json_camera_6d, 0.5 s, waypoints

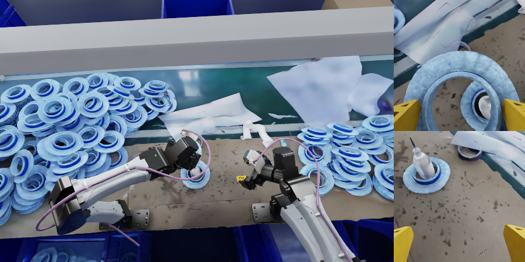R 191 146 857, -65 -6 76, 53 -75 40, 89. L -44 77 852, 23 -15 96, 88 45 -14, 77. Camera 956, -2 -48 -88
{"right": {"position": [0.191, 0.146, 0.857], "rotation": [-0.547, -0.656, -0.520, 0.526, -0.753, 0.396], "gripper": 0.089}, "left": {"position": [-0.044, 0.077, 0.852], "rotation": [0.407, -0.882, -0.239, 0.883, 0.447, -0.144], "gripper": 0.077}}

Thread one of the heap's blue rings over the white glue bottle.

{"right": {"position": [0.191, 0.146, 0.857], "rotation": [-0.547, -0.655, -0.520, 0.524, -0.753, 0.397], "gripper": 0.089}, "left": {"position": [-0.008, 0.122, 0.849], "rotation": [0.420, -0.880, -0.222, 0.846, 0.468, -0.255], "gripper": 0.067}}
